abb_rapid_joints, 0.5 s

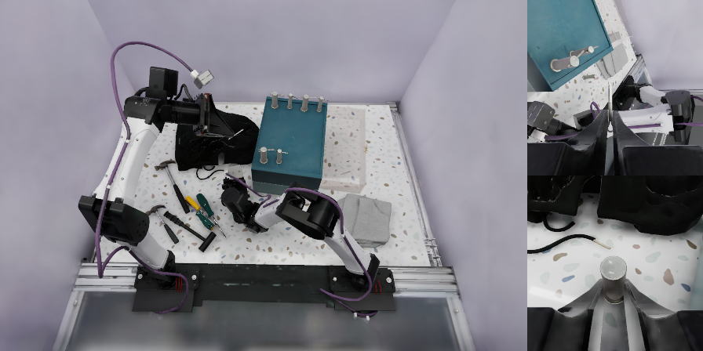R joints 64 131 67 44 46 15, 339 117 29, 94 26 -23, 27 -96 0, 19. L joints -11 94 105 -58 55 -17, 319 95 348, 22 -88 -42, -42 -47 77, 3. Camera -184 -15 979, 50 2 -87, 2 -100 -1
T_ROB_R: MoveAbsJ [63.8,130.8,66.8,44.4,46.3,14.7], vmax, fine, tool0;
T_ROB_R: g_MoveTo 19.4;
T_ROB_L: MoveAbsJ [-11.4,93.6,104.9,-57.9,54.9,-17.1], vmax, fine, tool0;
T_ROB_L: g_MoveTo 3.1;

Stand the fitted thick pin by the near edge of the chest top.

T_ROB_R: MoveAbsJ [66.8,109.9,47.3,45.6,47.5,19.3], vmax, fine, tool0;
T_ROB_R: g_MoveTo 0.0;
T_ROB_L: g_MoveTo 0.0;
